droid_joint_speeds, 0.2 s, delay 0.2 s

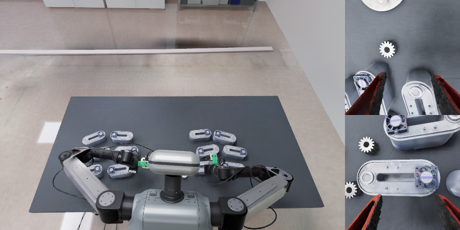R joints 13 119 -23 -59 -87 90, 301 -226 127, 46 15 -87, 15 -99 -9, 59. L joints -22 126 -30 34 87 0, 291 217 127, 22 -11 -97, -97 10 -23, 58. Camera -129 7 1303, 57 1 -82, 5 -100 2

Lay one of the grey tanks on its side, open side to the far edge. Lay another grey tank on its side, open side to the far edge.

[-0.05, 0.04, -0.07, -0.27, 0.06, -0.08, 0.42, -0.03, -0.02, -0.11, 0.05, -0.02, 0.83, 0.42]
